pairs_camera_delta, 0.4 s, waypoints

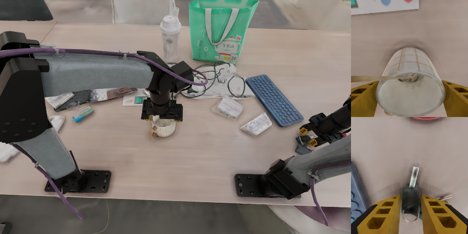R 502 78 593, -2 51 86, 34 81 -48, 26. L -45 5 575, -1 46 89, 100 5 -2, 84. Camera 566, 1 -50 -86

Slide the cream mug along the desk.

R: position x=+1 y=-1 z=-2 rotation rx=+0.5 ry=+0.6 rz=-0.1 grip=+18 | L: grip=+9
